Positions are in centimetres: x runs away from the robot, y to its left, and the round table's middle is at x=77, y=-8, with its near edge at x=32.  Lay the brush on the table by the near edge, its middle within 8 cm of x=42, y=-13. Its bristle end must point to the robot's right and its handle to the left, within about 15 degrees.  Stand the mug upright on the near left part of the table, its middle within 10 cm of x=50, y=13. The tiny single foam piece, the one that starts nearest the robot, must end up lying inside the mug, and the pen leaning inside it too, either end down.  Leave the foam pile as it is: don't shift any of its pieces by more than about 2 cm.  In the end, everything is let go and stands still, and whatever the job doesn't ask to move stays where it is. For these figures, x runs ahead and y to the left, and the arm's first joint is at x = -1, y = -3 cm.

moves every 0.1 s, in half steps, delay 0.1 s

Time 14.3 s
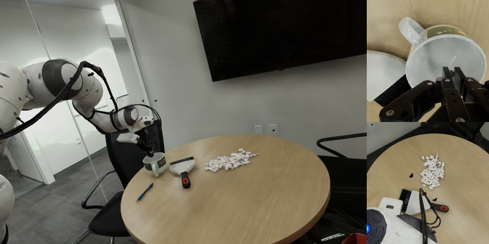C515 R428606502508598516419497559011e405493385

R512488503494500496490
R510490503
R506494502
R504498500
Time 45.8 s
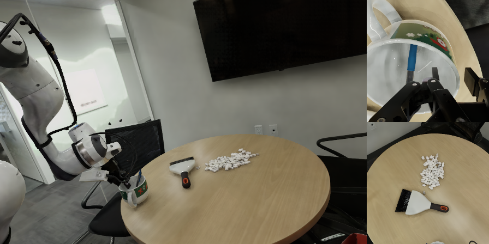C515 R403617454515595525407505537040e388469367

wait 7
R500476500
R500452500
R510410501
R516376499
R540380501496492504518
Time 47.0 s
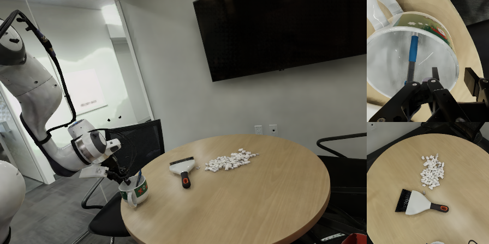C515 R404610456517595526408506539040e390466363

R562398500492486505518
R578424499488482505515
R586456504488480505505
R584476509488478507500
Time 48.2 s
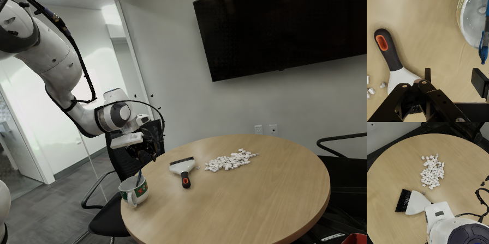C515 R437596460510598515402507519058e406464359

R566542528489480509500
R550534525493484510500
R554540528493484510500
R552546527491482511500
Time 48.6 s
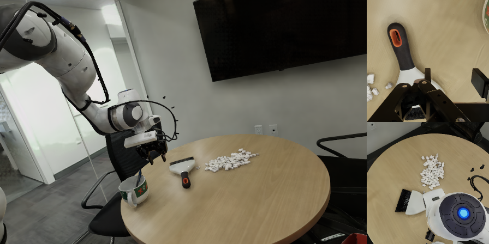C515 R448601463508599510401507512058e412470365

R560552530491478511500
R544540527493484512500
R548548527493484512500
R544550527493484512500
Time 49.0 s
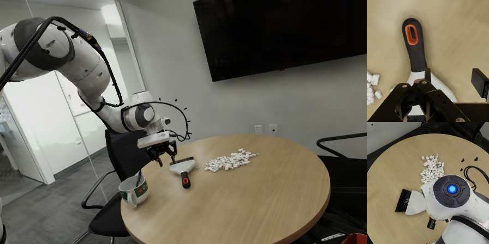C515 R457607464506600505400506504058e417476370

R542550529495482512500
R540548529495484512500
R525534524497488510500
R519528521499488510500
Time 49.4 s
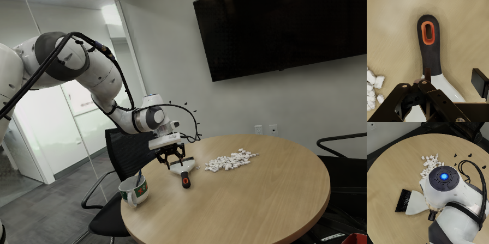C515 R464614466505600502400505498058e422483374

R515524521499490510500
R513522517499490510500
R513520515499490510500
R511520515499492510500
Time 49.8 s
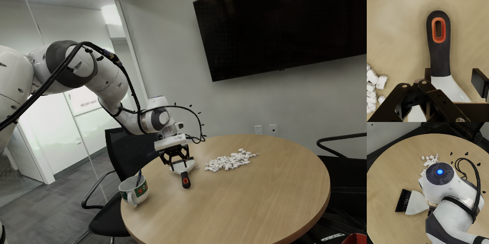C515 R467616468504600500400504495058e424487376

R509518513499492510500
R509518513501492510500
R509518513501492510500
R505514512501492508500
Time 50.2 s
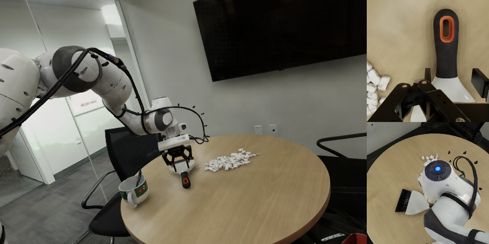C515 R470619468503600499400503493058e425490377

R499510510501494508500
R495506510501494508500
R494504508501496508500
R494502506501496508500
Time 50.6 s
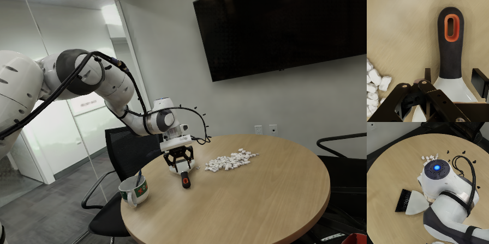C515 R470619469503600499400503493058e426491378

R494504506501496508500
R496504504503496508500
R496504504504498506500
hold
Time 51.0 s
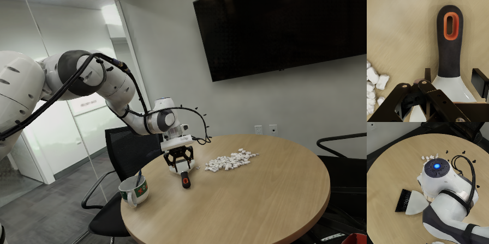C515 R470620469501600499400501491058e427492378

hold
hold
hold
hold
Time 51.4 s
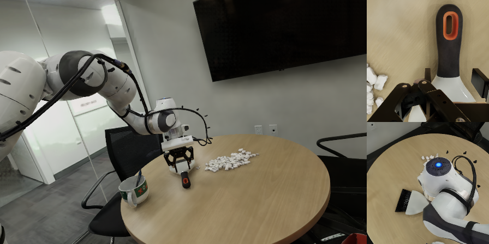C515 R469620469499600500400499490058e428492377

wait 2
R500516500500496498500
R500528502500494498500
R498538502500492498500
R500534506500494498500
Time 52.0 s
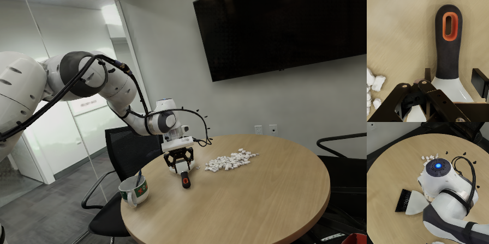C515 R469622469499600499401499489058e428493378

R501530508
R503526508
R505522508
R505522508
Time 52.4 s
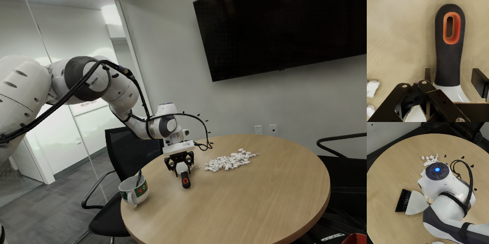C515 R469626469498600499401498488058e428496379

R504522506
R504522506
R504518506
R506512506
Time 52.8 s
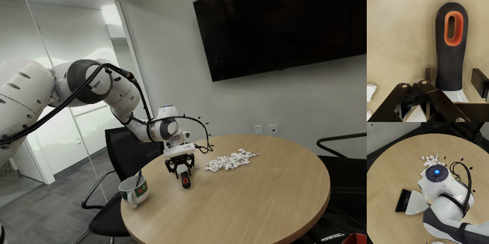C515 R468629469498600499401498488058e429497380

R506506506
R506504506
R506502506
R504502504502498496460
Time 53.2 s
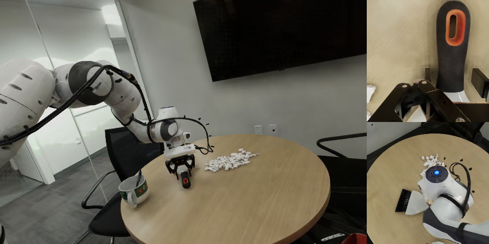C515 R469630470498600499401498488058e429498380

R504502502500498496460
R502502498500498498460
R502502496498498498460
R502500496498500498462
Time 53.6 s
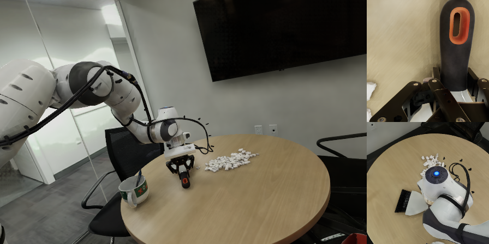C515 R469630470499600500401499487038e429498380

R502500496498500498463
R502500496500500500463
hold
hold
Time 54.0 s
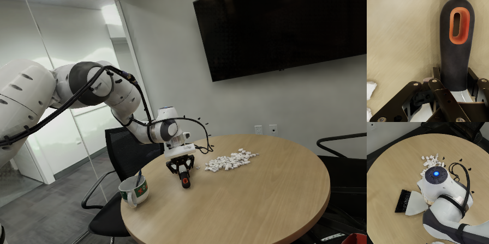C515 R469630470500600500401500486038e429498380

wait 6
R498478496
R495458492
R487426485
R477398479
R455398459498506500490
R436412438498512502490
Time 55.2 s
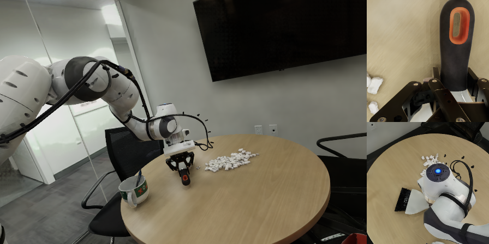C515 R470624470501600501401501486038e428494378

R436438438496512502490
R428460429498518502490
R429472425500522502490
R440478436500520500490
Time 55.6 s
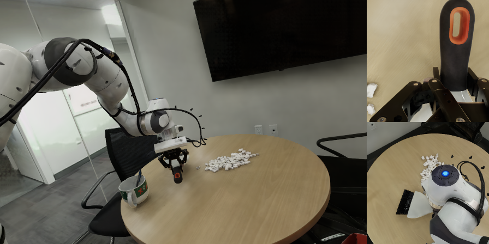C515 R462618461500600499400500493038e424483373

R444478430502530500490
R447476426502540500490
R451474423502550500490
R453472423502554502490
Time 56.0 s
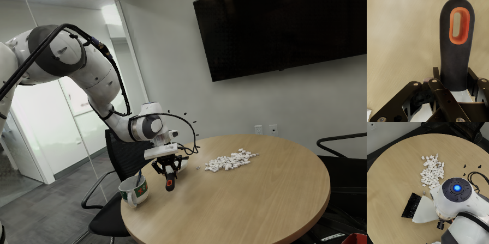C515 R457619452501600499400501505038e421478370

R460470429504556502490
R466470434504556502490
R472472440504558500490
R476472444504558500490
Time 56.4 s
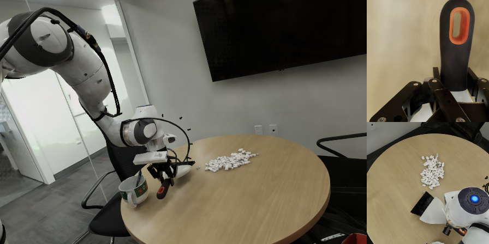C515 R453619440500600498406501534038e417472365

R477474450504558500490
R479474455504558502490
R483474459504558502490
R486474461504558502490
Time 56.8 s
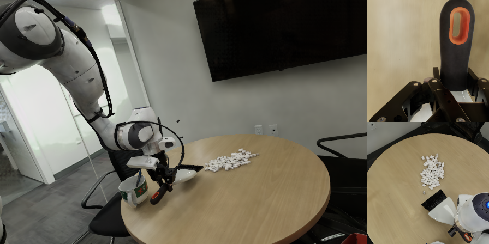C515 R453619432500600498419501559038e415469363

R488476461504558500490
R490478463504558500490
R490480465504560500490
R492480467504560502490
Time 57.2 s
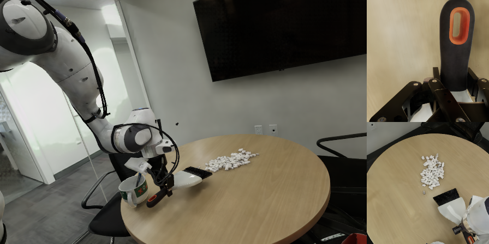C515 R454619425501600498438502579038e414467361

R494482470504558502490
R494482472504558502490
R496484474504558500490
R496486474504558500490
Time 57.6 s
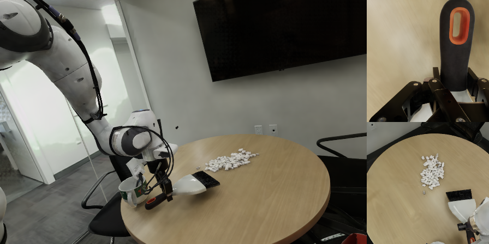C515 R456619419501600498462502593038e413466359

R498486474504558502490
R498488474504558502490
R502488474504558502490
R504488474504558500490
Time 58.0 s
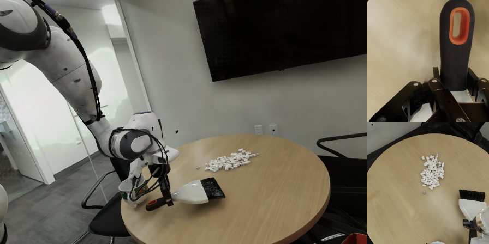C515 R458620414501600498489502599038e413466359

R504488474506558500490
R504490476506558502490
R504492476506558502490
R505496478504558502490
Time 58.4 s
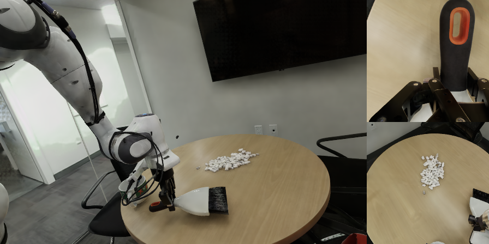C515 R461622408501600498517501599038e413466359

R503506484504554502490
R499516492504548502490
R496522500504540500490
R496520506502528500490
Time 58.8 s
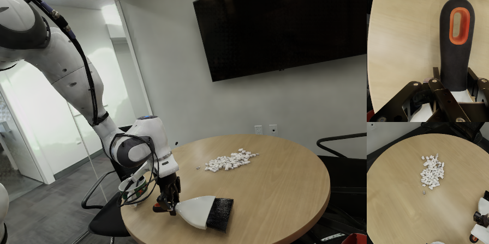C515 R463623404500600499537501593038e413466359

R493520510502522500490
R491518515502516502490
R491516519504514502490
R491518521504514502490
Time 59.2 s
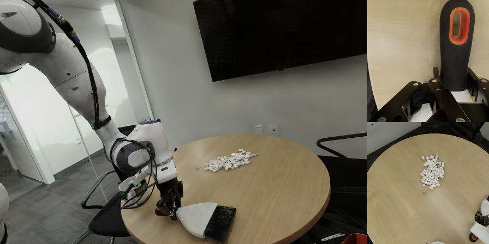C515 R463627402501600498546501589038e414468362

R492518524504514502490
R494516524504514502490
R496512524504510502490
R496506524504508502490
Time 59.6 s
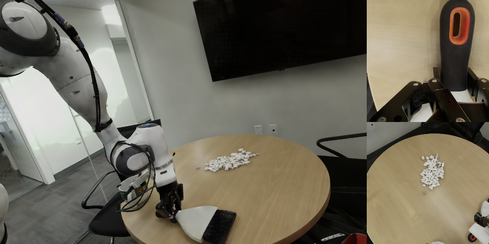C515 R463629403501600498549501587038e414469363

R497502522504508502531
R497500522504506502531
R497498522504506502531
R495498522504506502522
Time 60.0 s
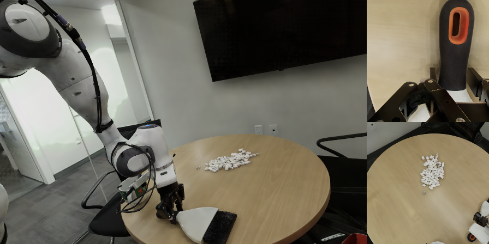C515 R463629403501600499550501587055e415470364

R495500518504506504513
R493502512
R496502504
hold
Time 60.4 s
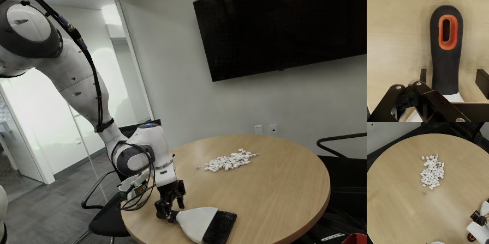C515 R462629406501600501552499586068e415470364

hold
hold
hold
hold
hold
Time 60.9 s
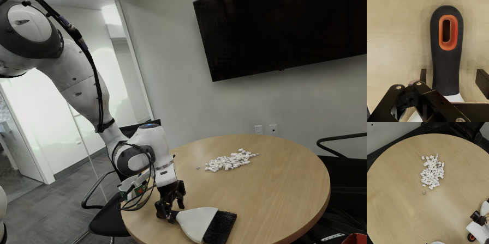C515 R462630405500600500552500585068e415470364

hold
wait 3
R500474500
R500450500
R500408498
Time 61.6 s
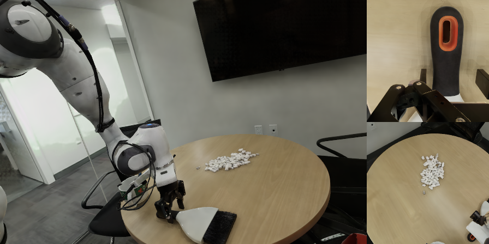C515 R462629406499600500552500585068e414469362

R498372498
R490362497
R483366491
R477408484
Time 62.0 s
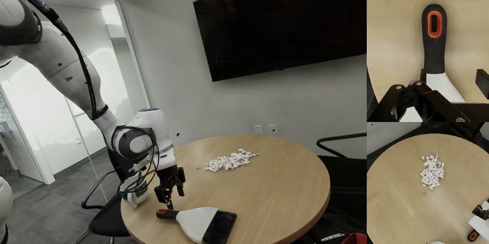C515 R465612408500600500552500586068e410462355

R477446481
R479476481
R483492483
R487496487
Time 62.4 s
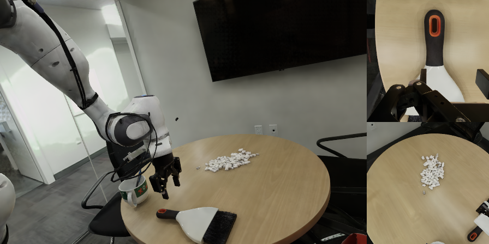C515 R464606407498600501552500585068e408458347

R489494489
R492492494
R494492496
R498494498
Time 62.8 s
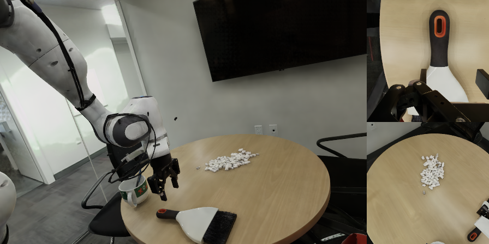C515 R462606405499600500552501585068e408457346

R500496500
hold
hold
R504502502
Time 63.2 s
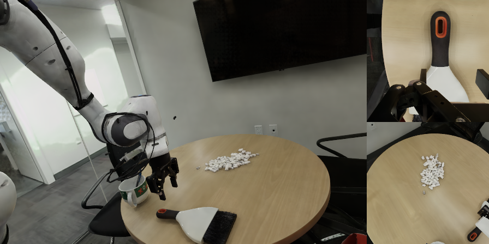C515 R462605405499600500552500585068e408457345

R504502502
R504502502
R504502502
R504502502
R504502502
R502504500
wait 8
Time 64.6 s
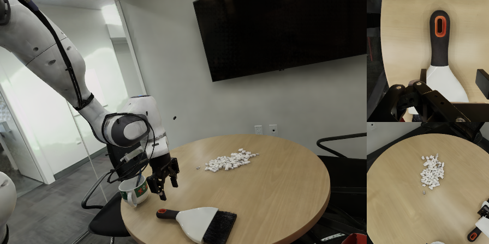C515 R462606405500600500552500585068e408457345

hold
hold
hold
hold
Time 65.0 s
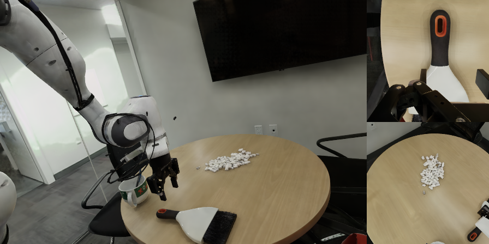C515 R462606405500600500552500585068e408457346

done
